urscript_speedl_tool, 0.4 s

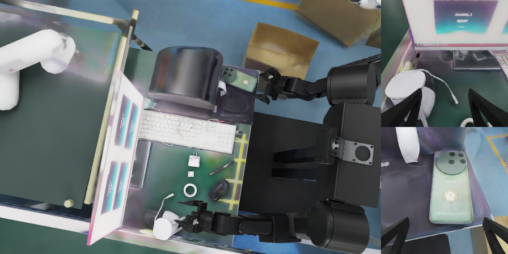R 305 1206 366, -69 68 26, 36 1 93, 97. L -34 1069 -150, -89 42 16, 18 0 98, 62. Camera 1260, 1 99 15, 100 -1 0

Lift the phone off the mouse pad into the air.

speedl(in_tool([-0.005, 0.006, 0.008, -0.01, 0.02, 0.00]), a=5) # right
rq_move(5) # right
speedl(in_tool([0.000, 0.000, 0.000, 0.00, 0.00, 0.00]), a=5) # left
rq_move(97) # left
